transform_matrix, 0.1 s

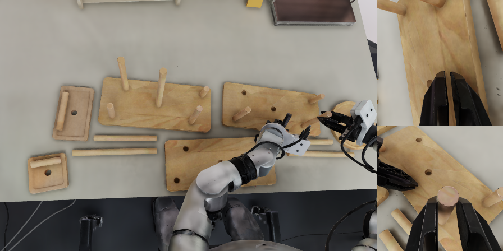R 351 -258 103, 56 59 -59, 72 -70 -1, 14. L 351 -172 26, 54 -53 -66, -68 19 -71, 3. Camera 146 204 704, 26 -15 -95, 0 -99 16
right matrix: 0.417 0.718 0.558 0.351 0.414 -0.696 0.586 -0.258 0.809 -0.013 -0.588 0.103; gripper: 0.014
left matrix: -0.499 -0.681 0.536 0.351 -0.827 0.190 -0.529 -0.172 0.259 -0.707 -0.658 0.026; gripper: 0.003

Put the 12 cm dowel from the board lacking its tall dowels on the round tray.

right matrix: 0.351 0.733 0.583 0.357 0.423 -0.679 0.600 -0.255 0.835 0.036 -0.548 0.151; gripper: 0.000
left matrix: -0.459 -0.744 0.486 0.340 -0.850 0.208 -0.484 -0.158 0.259 -0.635 -0.728 0.001; gripper: 0.005
